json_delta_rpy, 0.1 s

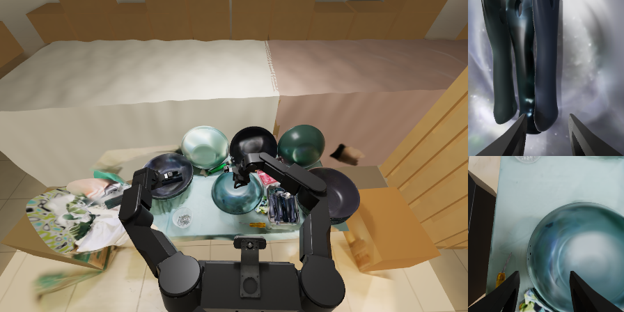R 493 50 232, -13 43 -89, 99 14 -7, 47. L 575 511 90, 35 2 -94, -88 -35 -34, 39. Camera -107 37 1171, 64 2 -77, 2 -100 -1

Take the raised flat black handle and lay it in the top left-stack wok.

{"right": {"grip": 0.48}, "left": {"position": {"x": -2.3, "y": -1.2, "z": 10.6}, "grip": 0.40}}
